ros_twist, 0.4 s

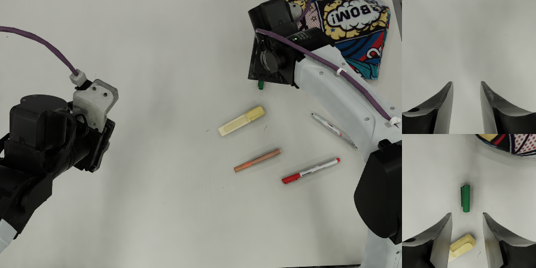R 473 -161 60, 46 -10 -88, -20 -98 0, 36. L 313 195 139, 57 -26 -78, -51 -86 -8, 30. Camera 143 0 758, 27 -1 -96, -4 -100 -1

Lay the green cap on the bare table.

right_twist: {linear: {x: 0.001, y: 0.000, z: 0.000}, angular: {x: 0.00, y: 0.00, z: 0.00}}
right_gripper: {position: 0.035}
left_twist: {linear: {x: -0.001, y: -0.002, z: 0.000}, angular: {x: 0.00, y: -0.01, z: 0.01}}
left_gripper: {position: 0.030}
